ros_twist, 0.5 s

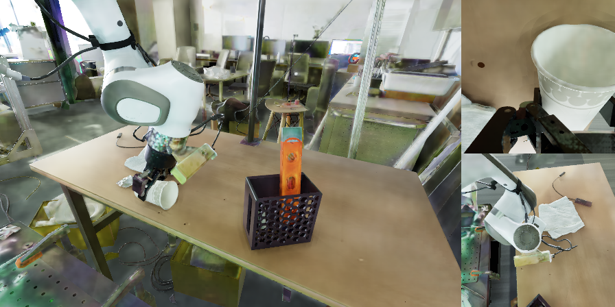R 399 55 30, -5 39 -92, -99 -10 1, 60. Camera 65 -371 401, 78 43 -45, 50 -87 2

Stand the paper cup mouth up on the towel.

twist: {linear: {x: 0.000, y: -0.006, z: -0.014}, angular: {x: 0.00, y: 0.00, z: 0.00}}
gripper: {position: 0.060}
